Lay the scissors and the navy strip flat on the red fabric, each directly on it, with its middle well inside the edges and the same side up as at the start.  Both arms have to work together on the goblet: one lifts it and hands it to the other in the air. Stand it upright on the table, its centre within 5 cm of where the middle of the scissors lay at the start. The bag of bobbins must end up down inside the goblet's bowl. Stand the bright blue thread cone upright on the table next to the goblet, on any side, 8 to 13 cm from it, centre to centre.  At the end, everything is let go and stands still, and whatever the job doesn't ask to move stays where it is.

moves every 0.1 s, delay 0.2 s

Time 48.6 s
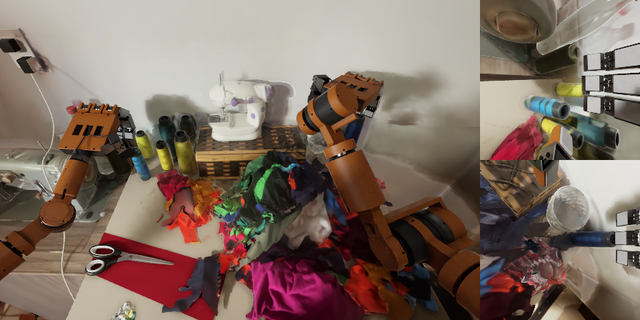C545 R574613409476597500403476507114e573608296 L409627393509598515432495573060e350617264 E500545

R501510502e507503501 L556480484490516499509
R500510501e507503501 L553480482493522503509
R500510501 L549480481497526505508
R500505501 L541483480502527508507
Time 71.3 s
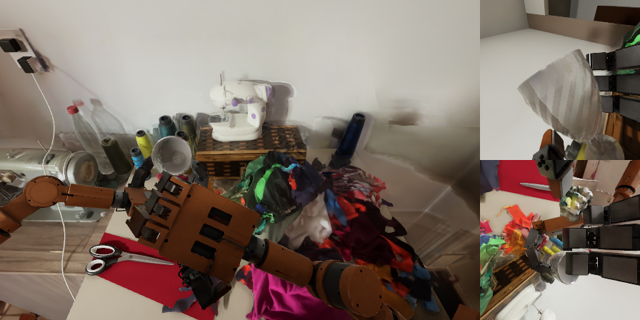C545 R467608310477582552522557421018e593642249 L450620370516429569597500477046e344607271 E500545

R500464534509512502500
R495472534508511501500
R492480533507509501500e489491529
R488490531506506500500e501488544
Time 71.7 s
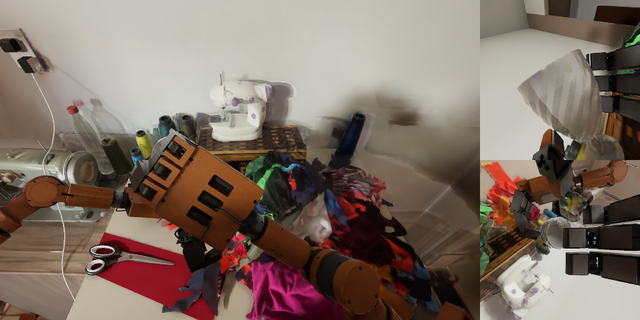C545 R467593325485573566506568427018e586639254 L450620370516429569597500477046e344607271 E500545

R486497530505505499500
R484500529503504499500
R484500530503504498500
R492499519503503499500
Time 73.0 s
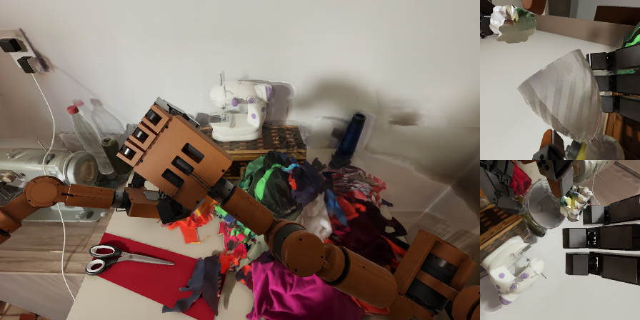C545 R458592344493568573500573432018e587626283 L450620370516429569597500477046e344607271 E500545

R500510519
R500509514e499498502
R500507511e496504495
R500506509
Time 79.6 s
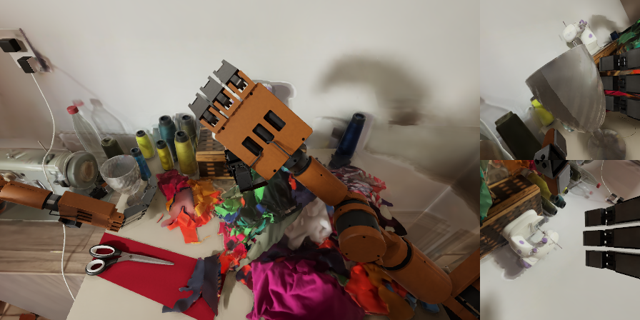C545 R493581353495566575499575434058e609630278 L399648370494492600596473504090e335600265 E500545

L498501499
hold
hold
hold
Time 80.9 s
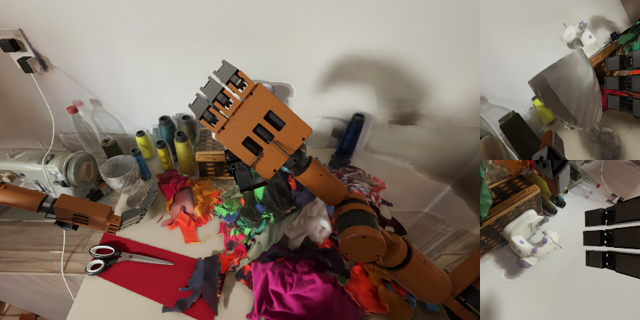C545 R493581353495566575499575433058e609630278 L399648364494493600596473504100e332597260 E500545

L501490472
L501488470
L501487470
L500493483
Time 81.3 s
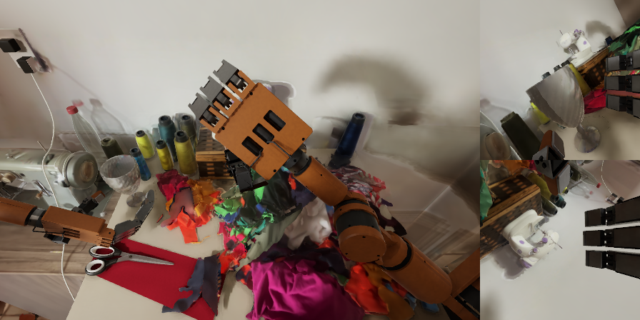C545 R493581353495566575499575433058e609630278 L400644353493493600596473504100e326590252 E500545

L499500496
hold
hold
hold
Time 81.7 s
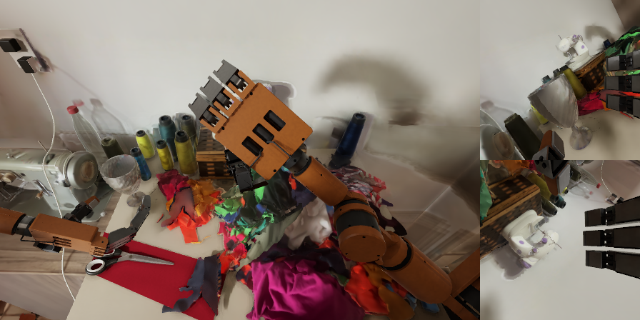C545 R493581353495566575499575433058e609630278 L400642348493493600596473505100e323584249 E500545

hold
hold
hold
hold
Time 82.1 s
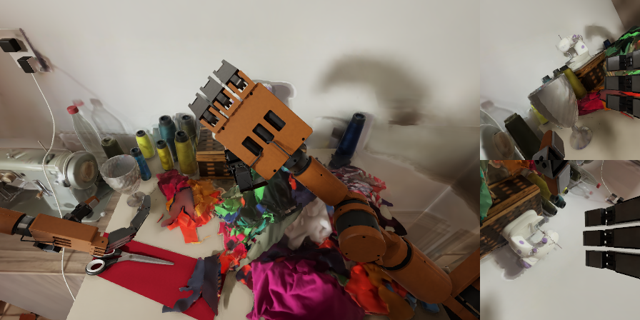C545 R493581353495566575499575433058e609630278 L400642348493493600596473505100e323584249 E500545

hold
hold
hold
hold
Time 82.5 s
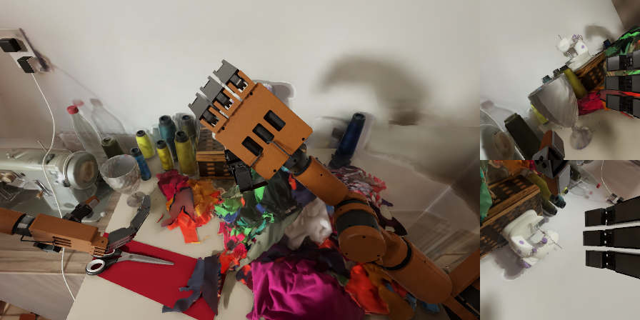C545 R493581353495566575499575433058e609630278 L400642348493493600596473505100e323584249 E500545

hold
hold
hold
hold
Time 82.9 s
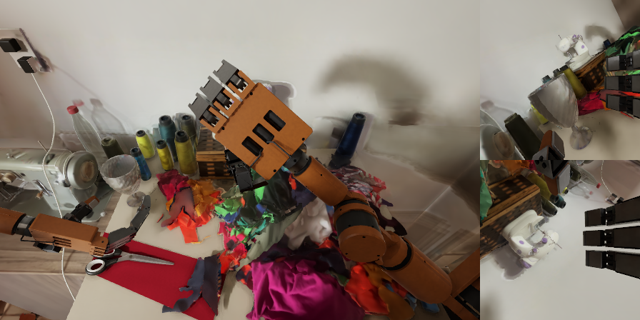C545 R493581353495566575499575433058e609630278 L400642348493493600596473505100e323584249 E500545

hold
hold
hold
hold
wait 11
done
